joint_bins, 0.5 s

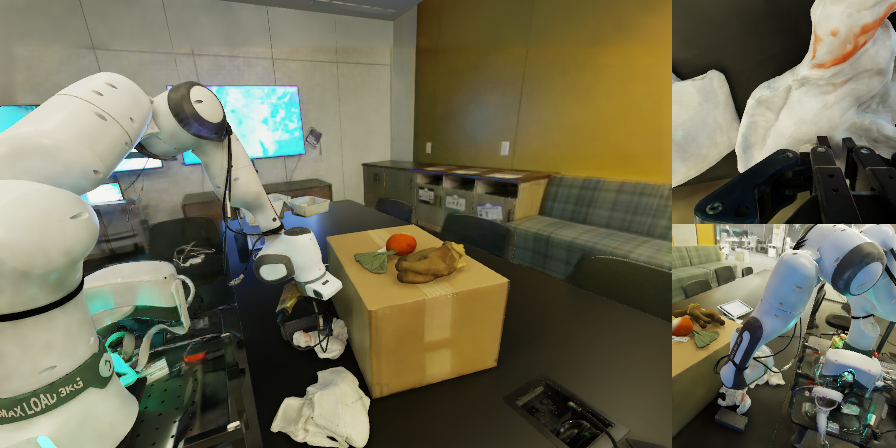R joints 56 54 -19 -121 70 175 -2, 471 197 52, 17 -6 -98, 40 92 1, 8. Camera 270 -430 613, 35 89 -31, 92 -38 -6

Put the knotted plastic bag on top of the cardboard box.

159 102 100 103 111 113 150 0
